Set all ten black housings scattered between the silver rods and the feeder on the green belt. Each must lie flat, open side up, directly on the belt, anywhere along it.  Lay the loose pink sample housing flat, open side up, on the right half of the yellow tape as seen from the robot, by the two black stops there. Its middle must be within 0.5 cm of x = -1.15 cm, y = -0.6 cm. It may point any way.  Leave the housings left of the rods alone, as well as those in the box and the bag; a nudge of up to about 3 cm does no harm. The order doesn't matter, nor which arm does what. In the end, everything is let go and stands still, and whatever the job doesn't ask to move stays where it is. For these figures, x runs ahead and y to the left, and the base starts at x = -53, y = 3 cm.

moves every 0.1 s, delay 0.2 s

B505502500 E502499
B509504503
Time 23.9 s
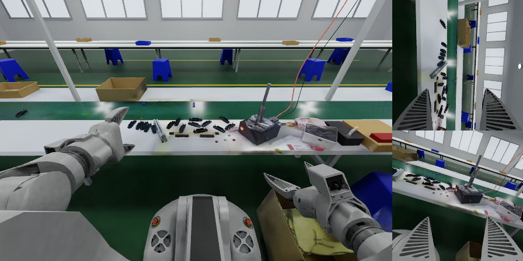C536 R572602335500541591595472512119e548557176 L444576357500533594497406533119e450586201 E500536

B514505505
B518507505
B520508506
B521509506
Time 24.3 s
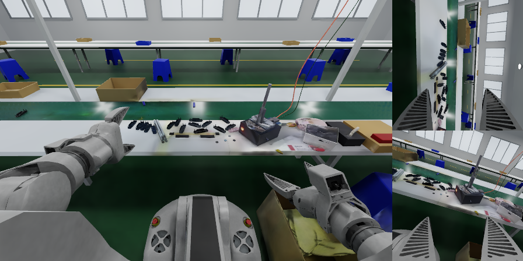C536 R572602336500541591595472512119e548557176 L444576358500533594497406533119e450586201 E500536

B521509506
B521509506
B521509507
B521509507
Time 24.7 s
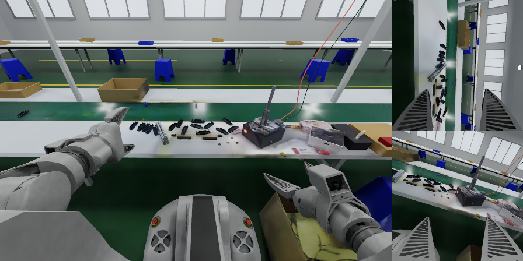C535 R571601332502541591595472511119e544556172 L444574356502533594498406533119e446585199 E500536

B521509507
B521509506
B521509506
B521509506
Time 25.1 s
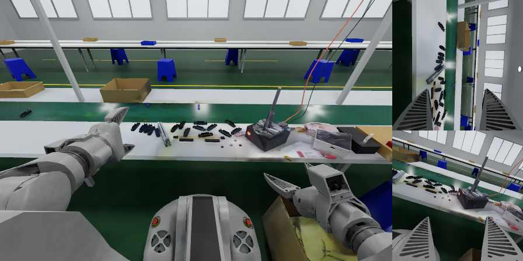C537 R573604335501541591595472512119e547559175 L445577357500533594497406533119e449588201 E500536

B521509506
B521509506
B521509507
B521509507
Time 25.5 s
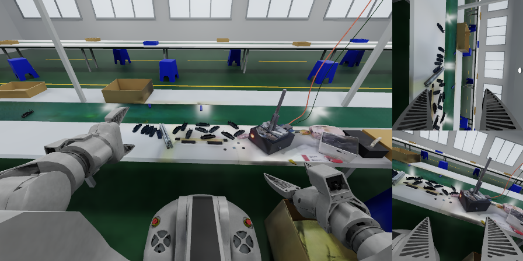C536 R573603336501541591595472511119e547558177 L445576359501533594498406533119e449587202 E500536

B521509507
B521509506
B521509506
B521509506
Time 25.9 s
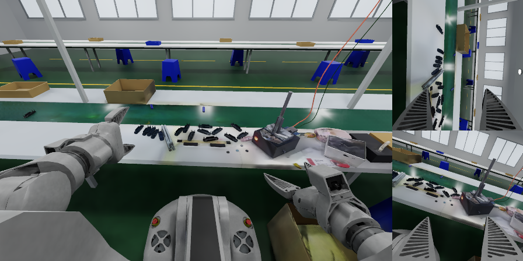C536 R575601339500541591595472513119e551556179 L447574360499533594497406533119e453585203 E500536

B521509506
B521509506
B521509506
B521509506
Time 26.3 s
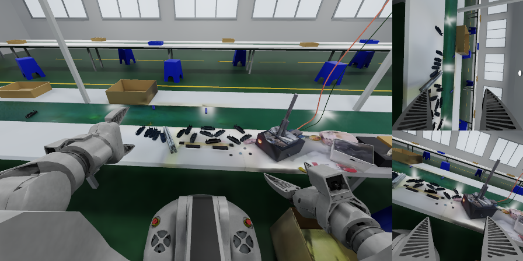C537 R570604335502541591595472511119e544559176 L443577359501533594498406533119e446588202 E500536

B521509507
B521509507
B521509506
B521509506
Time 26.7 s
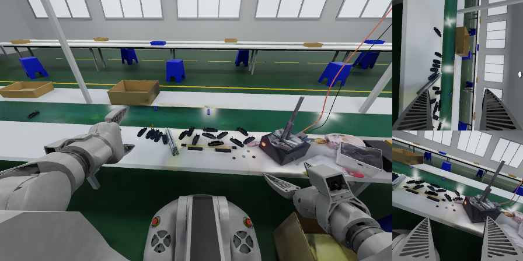C536 R575602339501541591595472512119e550557179 L447575361500533594497406533119e452586204 E500536

B521509506
B521509507
B521508507
B521508507
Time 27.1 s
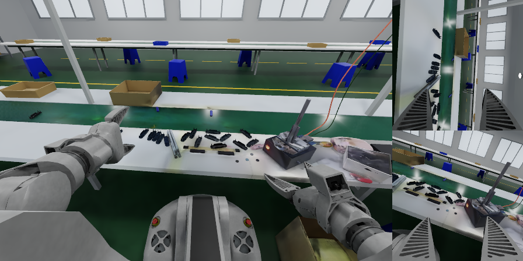C536 R572603336500541591595472513119e548558176 L444576357500533594497406533119e450587201 E500536

B521508506
B521509506
B521509506
B521509506
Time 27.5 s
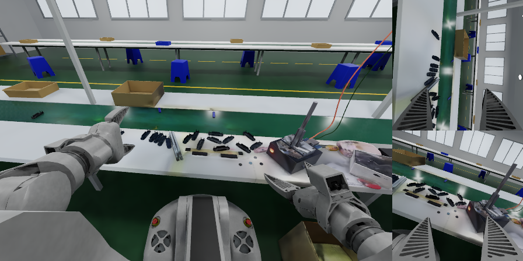C536 R573605342501541591595472512119e547560182 L445578365501533594497406533119e450589208 E500536

B521509506
B521509506
B521509507
B521509507
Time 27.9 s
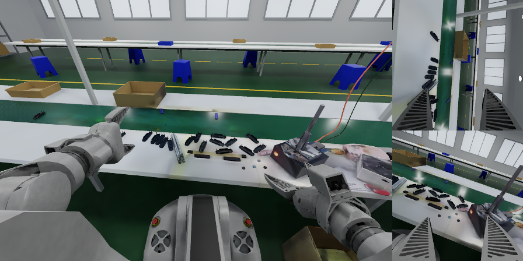C536 R576602333502541591595472511119e549557174 L449576357501533594498406533119e452586200 E500536

B521509507
B521509506
B521509506
B521508506
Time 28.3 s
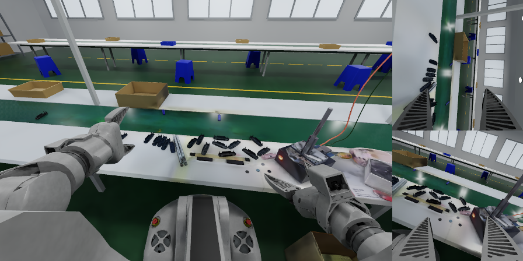C536 R575600336501541591595472512119e549555177 L447574359500533594497406533119e451585202 E500536

B521508506
B521508506
B521509507
B522509507
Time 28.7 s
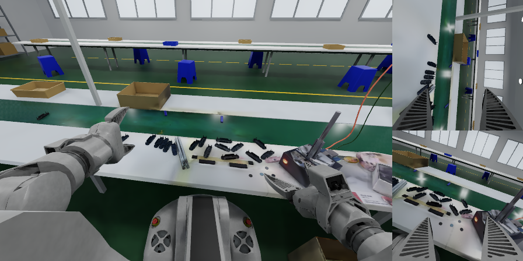C536 R573603337501541591595472512119e547558177 L445576359501533594497406533119e449587203 E500536

B522509506
B522509506
B521509506
B521509506
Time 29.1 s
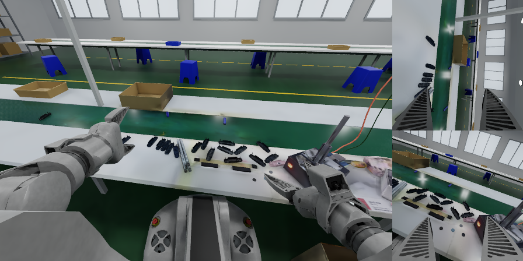C536 R574598335501541591595472512119e549553175 L446571358501533594497406533119e451582201 E500536

B521509507
B521508507
B521508507
B521508506
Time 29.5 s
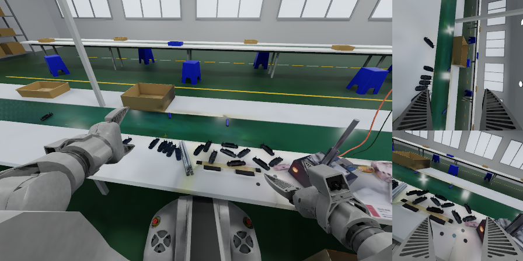C536 R572605334501541591595472511119e546560175 L445579357501533594498406533119e448590200 E500536

B521509506
B521509506
B521509506
B522509506
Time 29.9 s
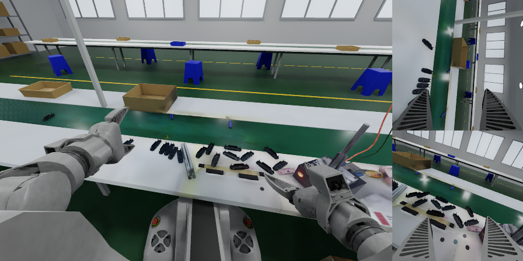C535 R574604338502541591595472511119e546559179 L446577363502533594498406533119e449588206 E500536

B522509506
B522508507
B521508507
B521508507
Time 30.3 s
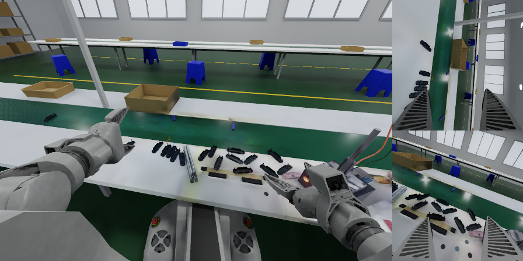C536 R572604336502541591595472511119e545559177 L444577360501533594498406533119e447588203 E500536

B521509506
B521509506
B521509506
B521509506
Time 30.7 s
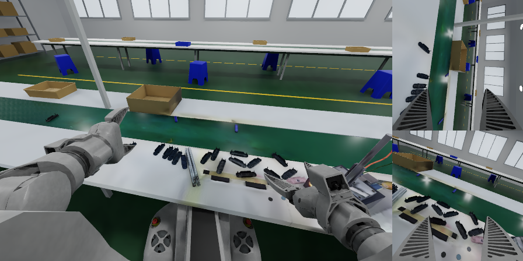C536 R573603336500541591595472513119e549558176 L445576357499533594497406533119e451587201 E500536

B521508506
B521508507
B522508506
B517507505
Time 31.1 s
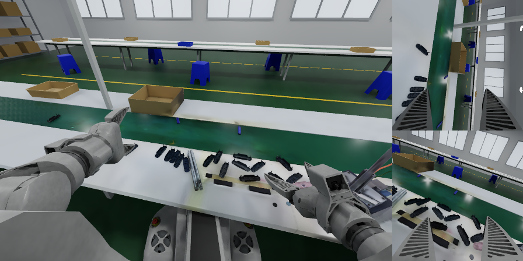C536 R572606340502541591595472510119e544561181 L444579365502533594498406533119e447590208 E500536

B512505503
B508503501
B505502501
hold
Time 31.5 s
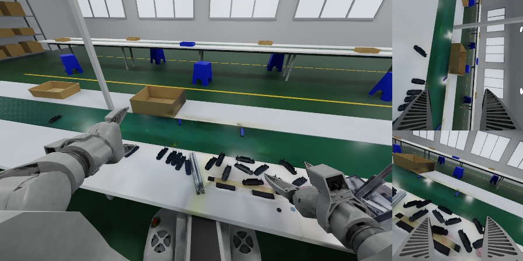C536 R570603339501541591595472511119e544558179 L442577362501533594498406533119e446587205 E500536

hold
hold
hold
R496490493501495506460
R493481486502490512460
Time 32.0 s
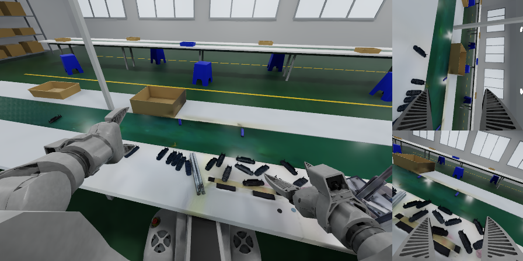C536 R572602338502541591595472510119e544557178 L444576362502533594498406533119e446586205 E500536

R491480486501489512460
R490483489499489511465e520509501
R488485494498489510474e532519505
R484489498497488508500
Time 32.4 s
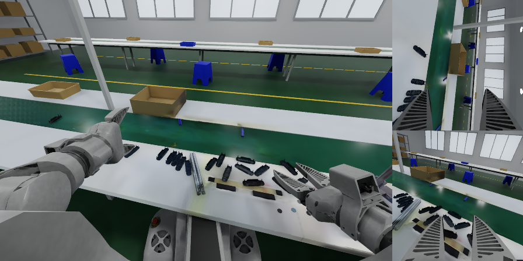C536 R569596333484539591597487522055e546558178 L444576362502533594498406533119e446586205 E500536

R483491502496487506500
R483492505496487504500
R482495509496487503500
R482498511495487502500
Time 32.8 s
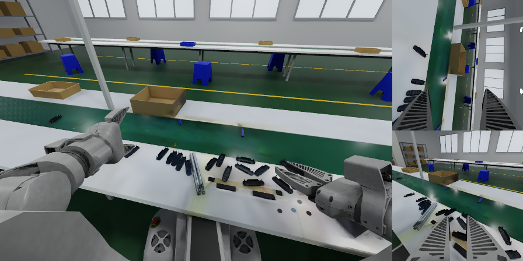C536 R564592332467540585593498537037e558567182 L445576362502533594498406533119e446586205 E500536

R482501514494487500500e563525549
R482502516493487498500e564519556
R484505518493488496500
R484505521493488495500
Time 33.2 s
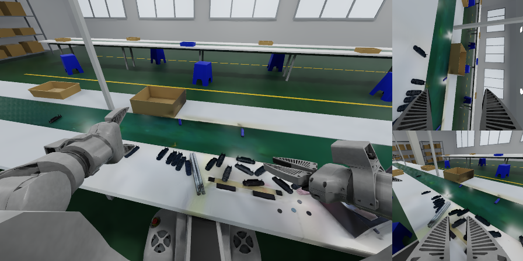C536 R555591336449546572583506555038e582580200 L445576362502533594498406533119e446586205 E500536

R483506522493487494500
R485507524493487493500e549487574
R486508525493488492500e545477574
R490510527493489490500
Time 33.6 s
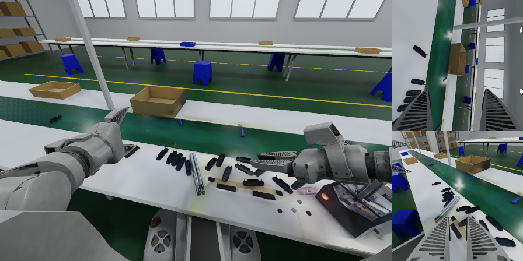C536 R546595342439557556572510569038e603582227 L445576362502533594498406533119e446586205 E500536

R491510528493488489500
R492508530494489488500
R494506533495489488500e522448571
R495503535496489488500e514448570
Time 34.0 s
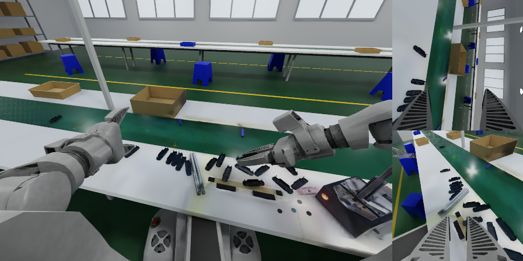C536 R538603349438570535559513580038e617572255 L445575362502533594498406533119e446586205 E500536

R502500542498491486500
R497498540498489486500e484467572
R493499538497488486500e477467570
R492499538497488486500e472466566
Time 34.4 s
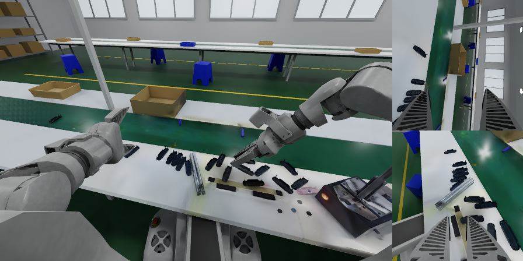C536 R535611356446583516548514587038e620558280 L445575362502533594498406533119e446586205 E500536

R493498536497488486500e469464559
R492496533498489487500
R493499527499489488500
R494504520498489488500
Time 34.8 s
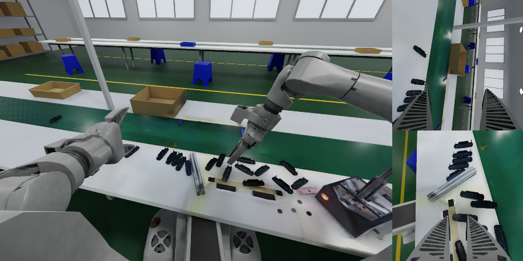C536 R534618365464593500535514592038e610547303 L445575362502533594498406533119e446586205 E500536

R498507515498490487500e469469530
R500507512499490487500e469469526
R504503513501490487500
R506506506500490487500
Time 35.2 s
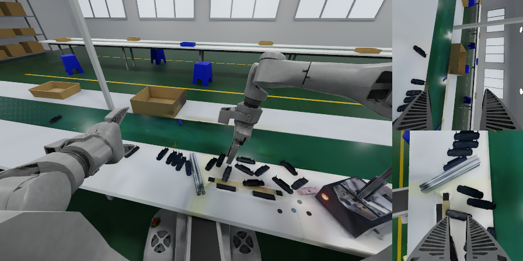C536 R535623370483598490524514596038e597537316 L445575362502533594498406533119e446586205 E500536

R511508499500491487500
R514508495500491487500e482481510
R519507490501492487500e489478507
R521503492504492487500
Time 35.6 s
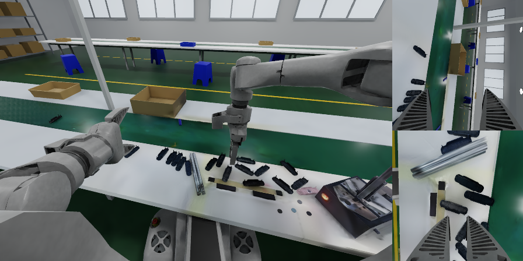C536 R540627370503599488514512598038e589530322 L445575362502533594498406533119e446586205 E500536

R524502485504493488500
R525502482504494490500
R521501486503495493500
R518501488502497495500e505484499
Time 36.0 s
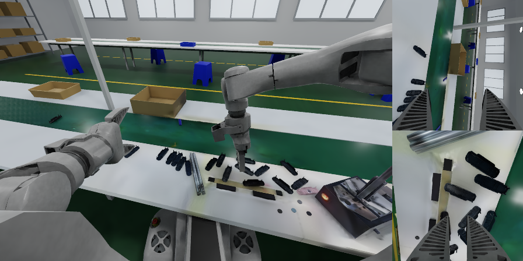C536 R548630365520598491506508600038e587525324 L445575362502533594498406533119e446586205 E500536

R516500490503498496500e504484499
R512496495504498496500
R511498492502499497500
R510500492501499498500
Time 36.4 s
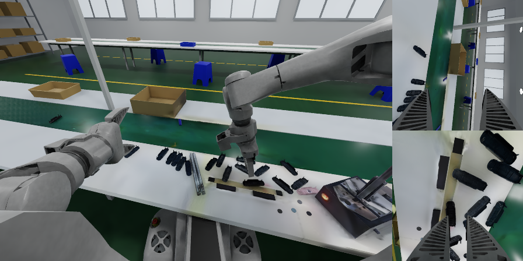C536 R556630359529596497501503600038e590520323 L445575362502533594498406533119e446586205 E500536

R509501494
R507501495501499498500e500492500
R506500496e498491501
R504498500
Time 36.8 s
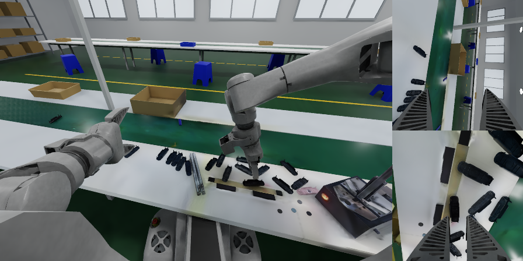C536 R559630355532595498500502600038e591519322 L445575362502533594498406533119e446586205 E500536

R505499498501499499500
R505500496
R504501497
R503501499e496492501
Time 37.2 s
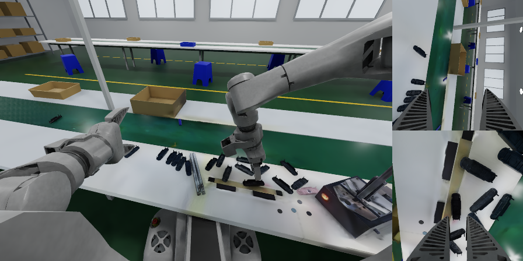C536 R560630355533594500499500600038e591517322 L445575362502533594498406533119e446586205 E500536

R502500499e495492502
R498498505
R499500502
hold
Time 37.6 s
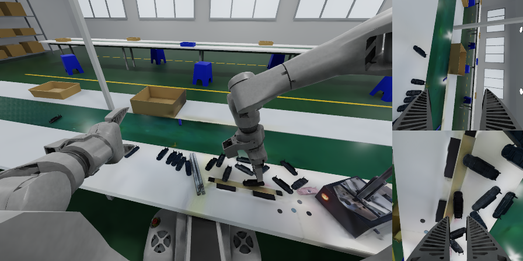C536 R562630353534594500499501600038e591515322 L445575362502533594498406533119e446586205 E500536

hold
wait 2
R500505499
R501511499
R501510498
